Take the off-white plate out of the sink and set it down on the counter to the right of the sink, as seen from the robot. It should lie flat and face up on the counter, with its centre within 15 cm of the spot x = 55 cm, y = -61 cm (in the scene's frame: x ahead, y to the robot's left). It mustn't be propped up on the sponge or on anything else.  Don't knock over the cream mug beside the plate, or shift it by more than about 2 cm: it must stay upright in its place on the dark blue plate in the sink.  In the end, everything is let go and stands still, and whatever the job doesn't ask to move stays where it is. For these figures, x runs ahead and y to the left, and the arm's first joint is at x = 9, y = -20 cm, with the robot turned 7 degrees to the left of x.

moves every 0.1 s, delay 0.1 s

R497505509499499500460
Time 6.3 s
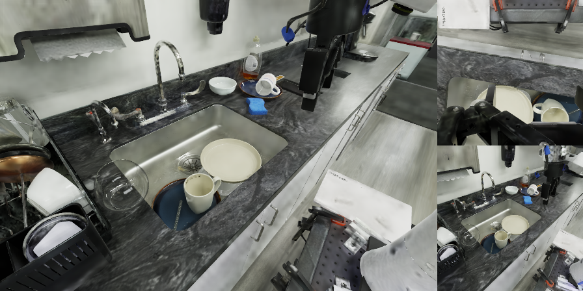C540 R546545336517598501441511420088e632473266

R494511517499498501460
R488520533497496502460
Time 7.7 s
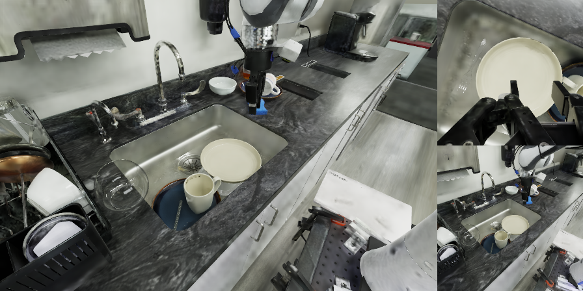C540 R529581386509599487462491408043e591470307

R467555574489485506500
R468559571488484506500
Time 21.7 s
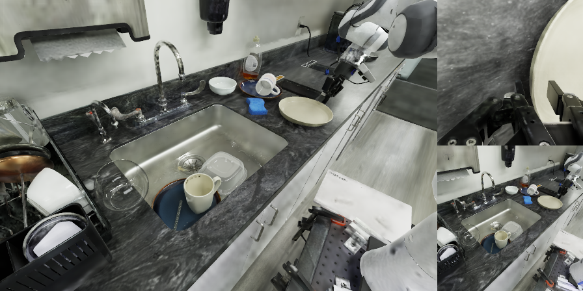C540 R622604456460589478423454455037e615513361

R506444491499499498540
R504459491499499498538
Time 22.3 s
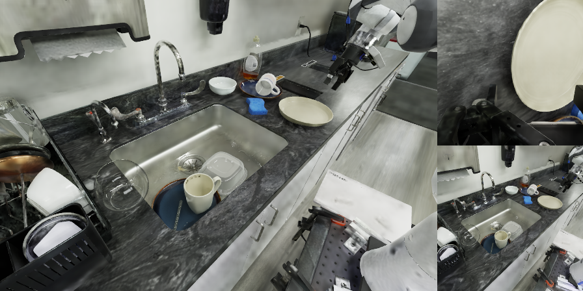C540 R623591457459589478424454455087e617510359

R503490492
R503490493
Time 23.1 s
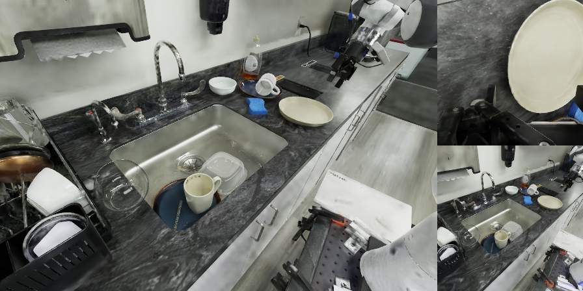C540 R624587455461589477423454455088e617507358

R499502500
hold
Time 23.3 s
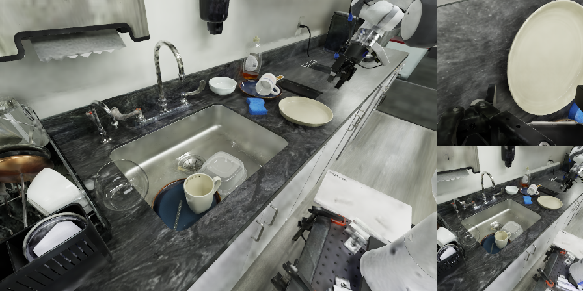C540 R624588454460589476423454456088e616507358

R500500502
R501500503
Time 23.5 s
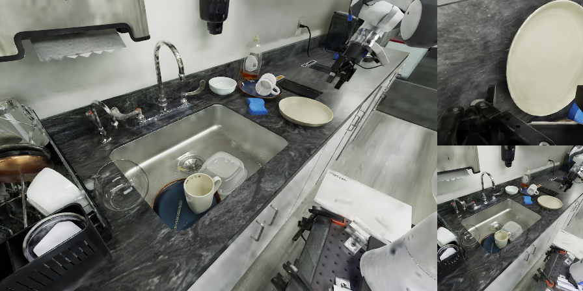C540 R623588454461589476423454456088e616507358

R501500503
R501501502
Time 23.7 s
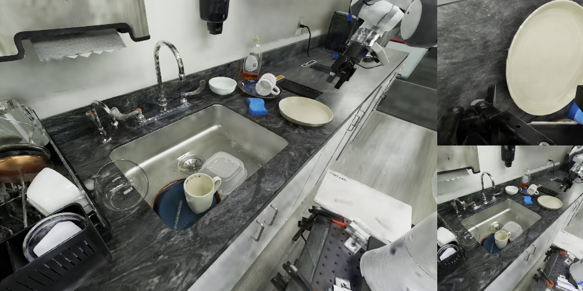C540 R623588454461589476423454456088e616507358

R501501502
hold
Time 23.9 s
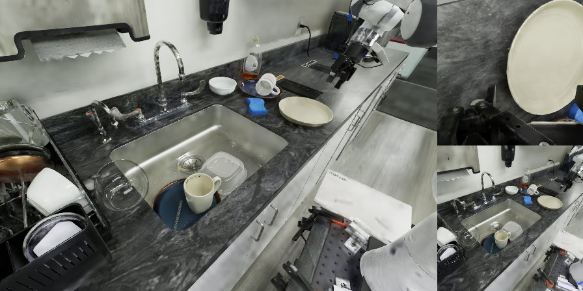C540 R624588454461589477423454456088e616507358

hold
hold
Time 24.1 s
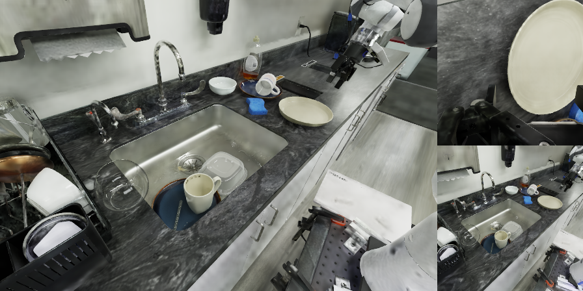C540 R624588454461589477423455455088e616507358

hold
hold
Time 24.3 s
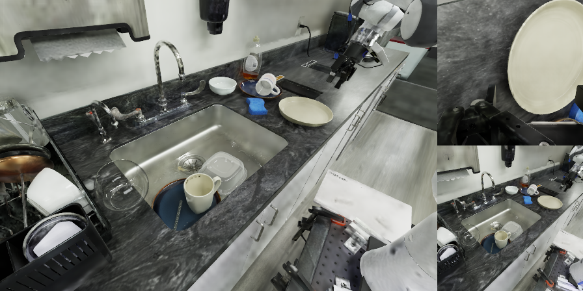C540 R624588454461589477423455455088e616507358

hold
hold
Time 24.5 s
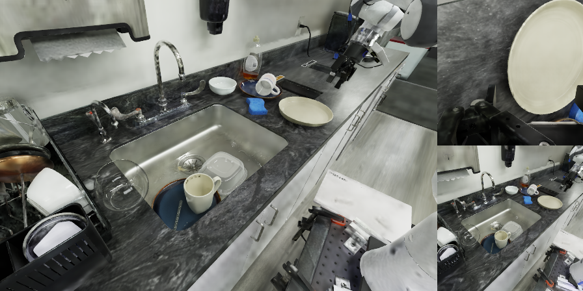C540 R624588454461589477423455455088e616507358

hold
hold
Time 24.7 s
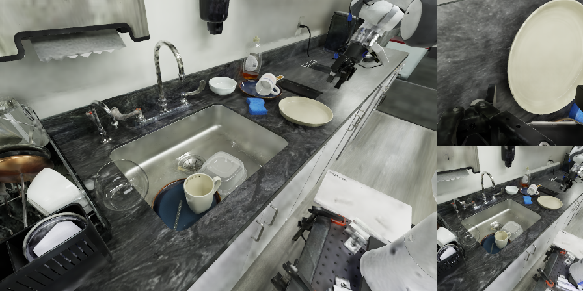C540 R624588454461589477423455455088e616507358

hold
hold
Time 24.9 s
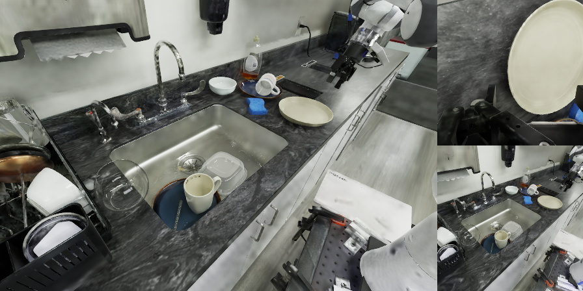C540 R624588454461589477423455455088e616507358

hold
hold
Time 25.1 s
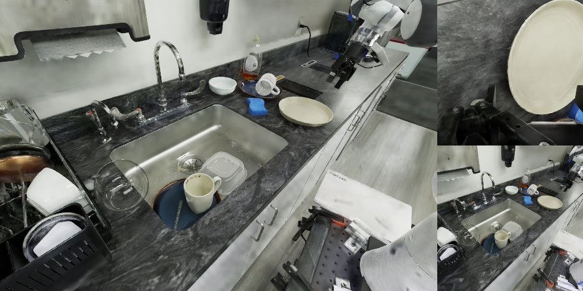C540 R624588454461589477423455455088e616507358

done
